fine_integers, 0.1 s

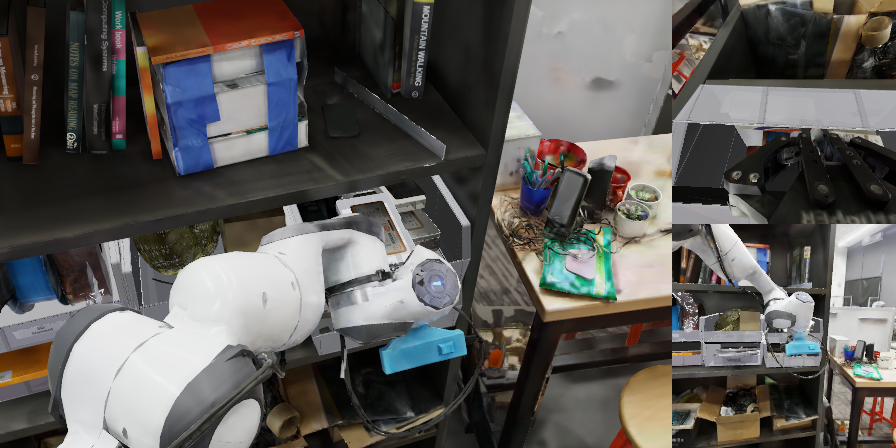R 630 -32 59, 43 36 -83, -65 76 -1, 13. Camera -135 -309 1013, 67 33 -67, 44 -90 0
62966,-3154,5884,-9009,24019,2578,1319

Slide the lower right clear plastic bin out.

57436,-6148,5044,-9368,26077,1924,1282
